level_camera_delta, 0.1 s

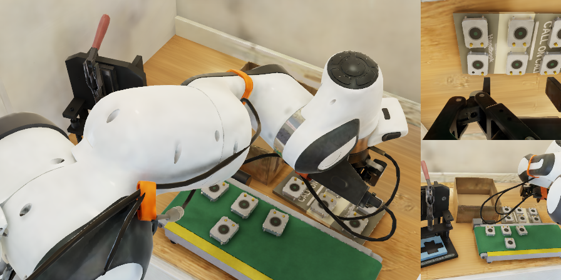R 255 777 622, 19 95 24, -78 0 62, 67. Camera 899, 0 74 67, 100 0 0

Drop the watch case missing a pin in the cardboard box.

R518515497503502497501
